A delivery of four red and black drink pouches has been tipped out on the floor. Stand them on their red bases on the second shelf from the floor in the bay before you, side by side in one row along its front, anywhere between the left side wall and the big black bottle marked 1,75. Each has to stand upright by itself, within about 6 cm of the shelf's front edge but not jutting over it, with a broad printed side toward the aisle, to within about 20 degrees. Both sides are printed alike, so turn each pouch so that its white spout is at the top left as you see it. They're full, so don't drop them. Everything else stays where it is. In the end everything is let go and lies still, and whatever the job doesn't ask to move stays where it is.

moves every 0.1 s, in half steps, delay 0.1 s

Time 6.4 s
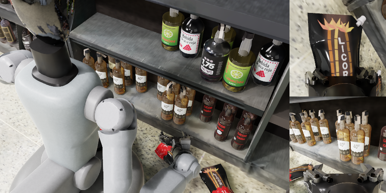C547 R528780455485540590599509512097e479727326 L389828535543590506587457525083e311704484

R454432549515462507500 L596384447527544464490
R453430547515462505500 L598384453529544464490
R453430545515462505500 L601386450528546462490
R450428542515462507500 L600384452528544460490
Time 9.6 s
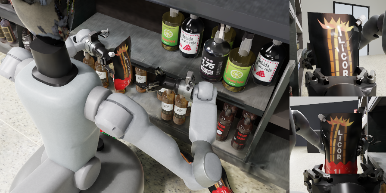C547 R491718483406497535535497594097e543720369 L473716490564502423423503437083e345724507

hold
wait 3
R484504508505500509500
R469508514511500517500
R468514512508500516500
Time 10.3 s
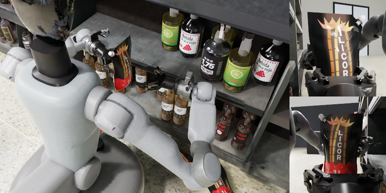C547 R489718484406493535535495593097e542722369 L473716490564502423423503437083e345724507

R480510510505500513500e496508508
R464502518502500506500e504500511
R443502523
R436494517
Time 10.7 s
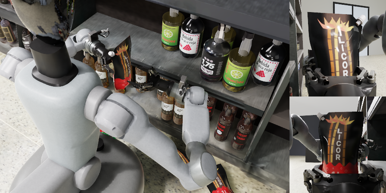C547 R482719488408485535536494593097e540725372 L473716490564502423423503437083e345724507

R444494515
R462496512
R473496508
R487500505
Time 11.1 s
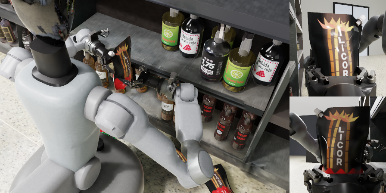C547 R472718491407485535536494593097e538728375 L473716490564502423423503437083e345724507

R494500500e507494502
Re506492500
hold
hold
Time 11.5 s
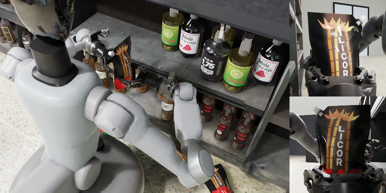C547 R471718491407485534535494593097e539728375 L473716490564501423423503437083e345724507

R500498500500500500460
R500500500500500500460
R501500502500502500460
R501498502500502500460
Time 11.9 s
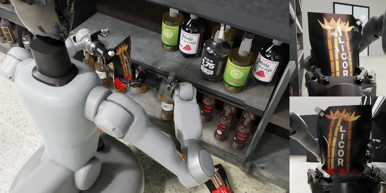C547 R471718491407486534535494594085e539728375 L473716490564502423423503436083e345724507

R501498504501500502460
R501498504501500502460
hold
hold
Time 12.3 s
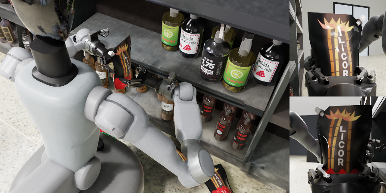C547 R471718491407485534535494594084e539728375 L473716490564502423423503436083e345724507

hold
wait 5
L501500497500502500516
L501500497500502500516
L501502497501500502513
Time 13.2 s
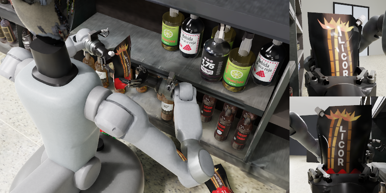C547 R471719491407486534535494594084e539728375 L473715490563501423423504437088e345724507

R501494502 L500512500
R500492500 L501510502
R500494500 L501506502
R500494500 L501504502
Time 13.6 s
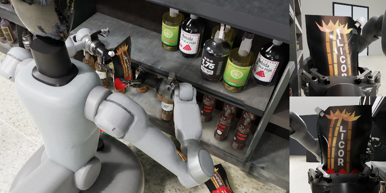C547 R471719491407486534535495593084e539728375 L473715489563502423423503437097e345723507

R500494500 L485504518
R500496500 L472504534
L452500560
L439498576e467456514
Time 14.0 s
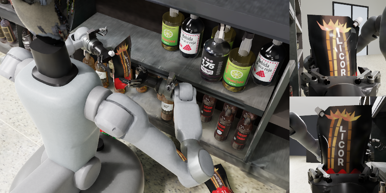C547 R471719491407485534535495593084e539728375 L469716493563502422422503437097e342721507

R506492517499510498490 L443534587501488515500e446438509
R511488534499520498490e503490486 L452576584503476531500
R517484551497532499490 L470608556503470542500
R519482563497542499490 L485626533503468548500
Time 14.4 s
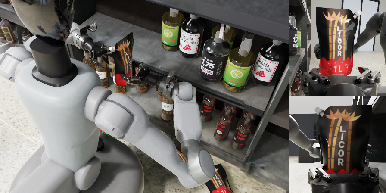C547 R473717497412486544545495589084e539727374 L457725510570513430430493429097e333711508

R526474571499550498490 L495630508502472546500
R527470573499552498490 L497630503504474545500
R530470570499552498490 L497632497504474545500
R529466566500552500490e458544503 L496628495503474544500
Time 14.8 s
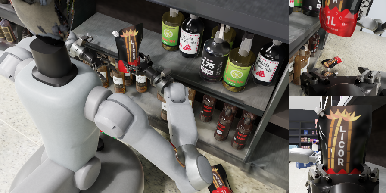C547 R480712513434487574575497566084e536729369 L455752514575540448454475415097e325706504

R530468559500552500490e449554512 L494628489503474544500
R531464555503552501490 L492628490505474543500
R535466549504552499490 L489626487507476542500
R533474543503552501490 L487626488505476543500
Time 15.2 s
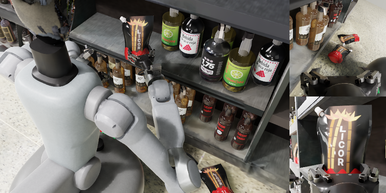C547 R489708525469490595595498531084e526738373 L451778514567565465482468407097e325706503

R533478537501552502490 L487602488505480537500
R532476535501550502490 L488582490505484530500
R533474531502550499490 L480568497506490528500
R536480529500554500490 L480564492505492524500
